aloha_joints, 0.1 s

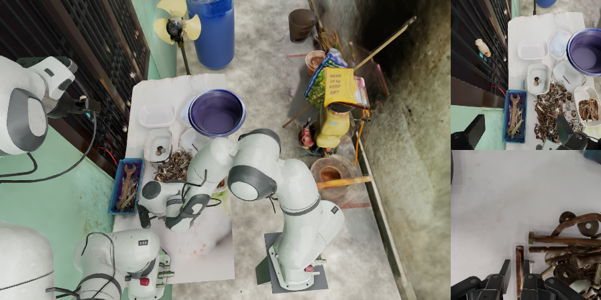R joints 38 32 30 -125 -29 153 -17, 177 226 21, -2 6 -100, 96 29 0, 20. L joints 4 -50 3 -122 0 98 8, 344 350 616, 45 -1 -89, -4 -100 -1, 88. Camera -141 -42 1197, 49 -2 -87, -7 -100 -2
[0.071, -0.876, 0.051, -2.125, -0.002, 1.706, 0.135, 1.00, 0.668, 0.558, 0.524, -2.187, -0.507, 2.666, -0.302, 0.22]

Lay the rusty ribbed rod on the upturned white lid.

[0.071, -0.876, 0.051, -2.125, -0.002, 1.706, 0.135, 1.00, 0.677, 0.569, 0.512, -2.184, -0.518, 2.678, -0.293, 0.22]
